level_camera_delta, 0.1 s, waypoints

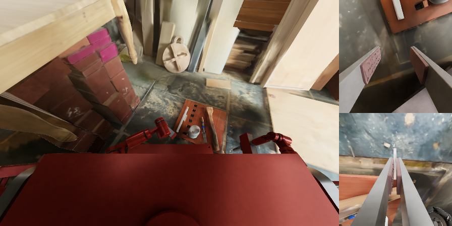R 543 838 161, -19 98 -7, -26 -11 -96, 4. L -11 748 283, 15 98 16, 73 0 -68, 45. Base. Camera 928, 0 85 53, 100 0 0

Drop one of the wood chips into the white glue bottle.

R476480525501491499496 L500500500499501500499 B500500500
